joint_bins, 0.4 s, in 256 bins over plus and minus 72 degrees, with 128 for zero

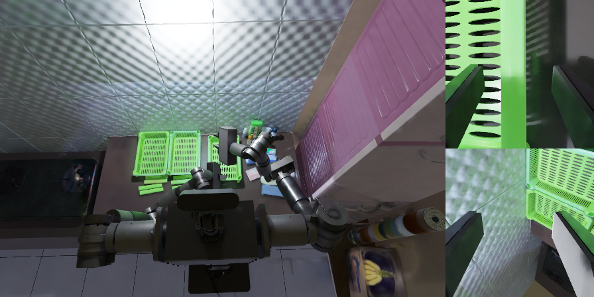R joints 156 -104 -110 -111 25 125 133, 425 -22 429, 60 43 -68, -76 4 -65, 40. L joints -98 -105 155 -99 -2 89 27, 366 -48 73, 18 -41 -89, -98 2 -20, 38. Camera -132 -33 1419, 46 -2 -89, -4 -100 0

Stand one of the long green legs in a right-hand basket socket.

128 128 128 128 128 128 128 127 127 128 128 113 127 143 127 120
